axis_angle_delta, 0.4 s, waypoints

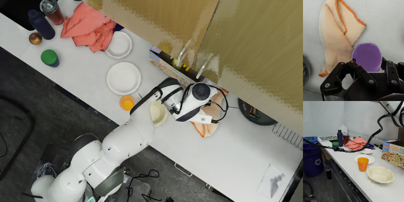R 623 -382 84, 9 -4 -99, -18 98 -6, 59. Camera 295 -286 1460, 19 7 -98, 36 -93 0

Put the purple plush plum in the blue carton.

position: -2.6 0.9 3.4; rotation: -0.10 -0.99 0.08 10.1; gripper: 1.9
